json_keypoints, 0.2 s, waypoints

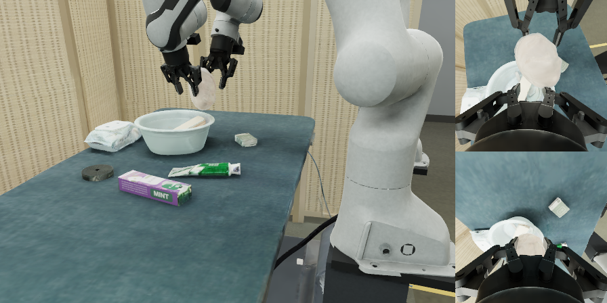R 526 -283 194, 9 41 -91, -98 21 0, 58. L 571 -173 191, -7 -40 -92, -98 18 -1, 51. Camera 31 943 433, 32 -88 -34, -94 -34 -1
{"right": {"points": [515.9, -332.9, 302.7, 564.2, -291.6, 193.8, 488.0, -275.4, 194.0]}, "left": {"points": [579.3, -125.7, 300.9, 536.5, -166.6, 190.6, 606.3, -179.6, 191.2]}}

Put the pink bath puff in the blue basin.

{"right": {"points": [557.7, -301.4, 300.6, 606.3, -257.9, 192.6, 530.1, -241.8, 192.9]}, "left": {"points": [599.7, -106.5, 301.9, 554.1, -151.1, 194.2, 623.6, -165.3, 194.0]}}
